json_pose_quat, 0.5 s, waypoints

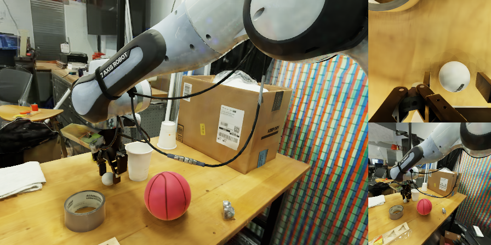R 686 109 26, -1 -2 -100, 98 21 -2, 59. Camera 122 364 407, 69 -66 -30, -67 -74 10
{"arm": {"position": [0.686, 0.109, 0.026], "rotation": [0.003, 0.629, 0.777, -0.013], "gripper": 0.059}}

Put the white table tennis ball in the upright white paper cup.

{"arm": {"position": [0.687, 0.111, 0.026], "rotation": [-0.003, 0.633, 0.774, -0.003]}}
